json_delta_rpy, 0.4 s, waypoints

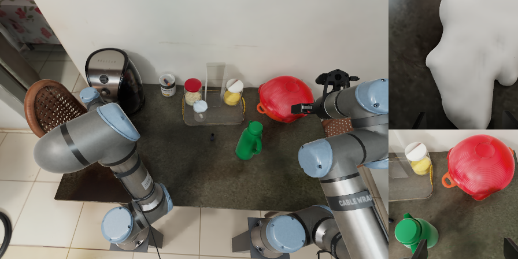R 375 -360 427, 50 1 -87, 1 -100 0, 88. L 481 493 41, 0 0 -100, 38 93 0, 87. Camera -88 18 1035, 52 3 -85, 5 -100 0

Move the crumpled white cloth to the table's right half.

{"left": {"position": {"x": 1.5, "y": 4.8, "z": -27.9}, "rotation": {"roll": 0.0, "pitch": 0.1, "yaw": -0.1}}}
